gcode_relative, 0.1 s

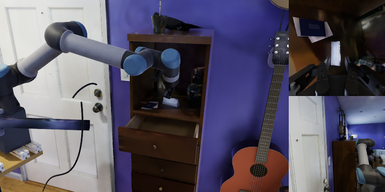R 724 468 100, -27 60 -75, 2 79 62, 38. Camera 1214 -542 493, -51 79 -35, 84 54 0

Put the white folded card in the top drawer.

G91 G1 X-2.4 Y5.5 Z-7.2 A0.0 B0.0 C0.0 S38.2
